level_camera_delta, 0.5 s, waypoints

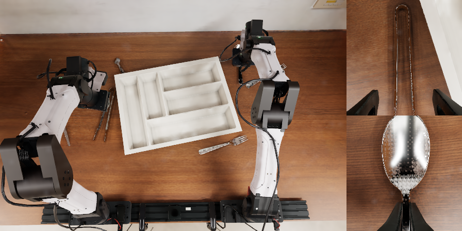R 280 862 570, 1 93 36, 100 0 -3, 8. L -267 780 343, 4 97 24, 99 -1 -16, 54. Camera 882, 0 94 35, 100 0 0

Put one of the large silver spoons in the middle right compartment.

R489417504507530504492 L500500500500500500499
